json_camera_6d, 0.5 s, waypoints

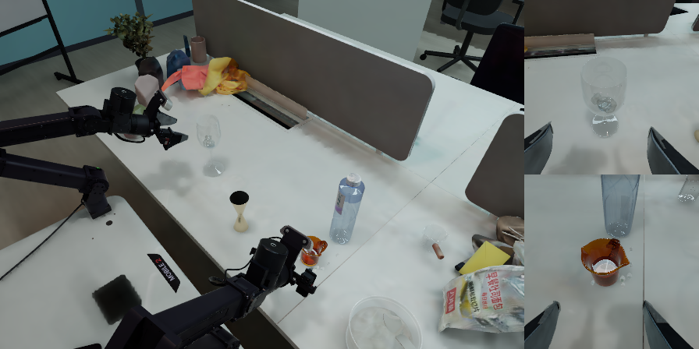R 82 211 881, 50 -5 86, 79 44 -43, 76. L -242 -133 1064, 79 1 61, 49 60 -64, 86. Camera 838, 0 -73 -69
{"right": {"position": [0.082, 0.211, 0.881], "rotation": [0.358, -0.896, -0.264, 0.787, 0.442, -0.431], "gripper": 0.076}, "left": {"position": [-0.242, -0.133, 1.064], "rotation": [0.370, -0.802, -0.468, 0.489, 0.597, -0.637], "gripper": 0.086}}

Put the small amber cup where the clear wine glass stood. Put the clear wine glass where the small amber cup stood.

{"right": {"position": [0.122, 0.203, 0.948], "rotation": [0.346, -0.902, -0.256, 0.788, 0.428, -0.442], "gripper": 0.076}, "left": {"position": [-0.187, -0.130, 1.111], "rotation": [0.378, -0.802, -0.463, 0.487, 0.597, -0.638], "gripper": 0.088}}
